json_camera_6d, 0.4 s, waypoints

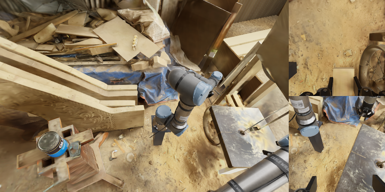R 580 239 680, -25 5 97, 90 -37 25, 87. L 534 26 1343, -3 59 81, 100 -4 6, 34. Camera 1698, 0 -58 -82
{"right": {"position": [0.580, 0.239, 0.680], "rotation": [-0.367, -0.929, -0.045, 0.896, -0.366, 0.252], "gripper": 0.087}, "left": {"position": [0.534, 0.026, 1.343], "rotation": [-0.069, -0.808, 0.585, 0.997, -0.039, 0.063], "gripper": 0.034}}

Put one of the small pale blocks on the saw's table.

{"right": {"position": [0.580, 0.239, 0.680], "rotation": [-0.366, -0.929, -0.045, 0.896, -0.365, 0.253], "gripper": 0.088}, "left": {"position": [0.622, 0.041, 1.180], "rotation": [-0.027, -0.809, 0.587, 0.999, 0.001, 0.048], "gripper": 0.000}}
